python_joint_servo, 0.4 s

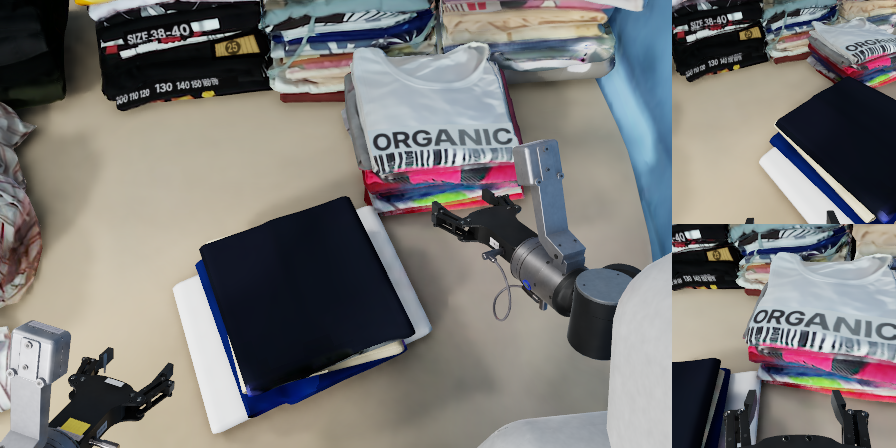R joints -2 15 -35 -122 38 42 -38, 436 -6 151, 82 30 -49, 26 -95 -16, 70. L joints 45 17 -58 -119 -14 26 -69, 255 421 145, 74 -33 -59, -38 -92 4, 70. Camera 16 211 873, 49 -5 -87, -10 -100 1
right.servo_j([-0.039, 0.254, -0.611, -2.136, 0.661, 0.739, -0.672])
right.gripper.move(0.070)
left.servo_j([0.789, 0.291, -1.009, -2.070, -0.241, 0.461, -1.210])
left.gripper.move(0.070)

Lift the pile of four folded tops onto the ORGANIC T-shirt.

right.servo_j([-0.005, 0.263, -0.842, -2.108, 0.808, 0.626, -0.907])
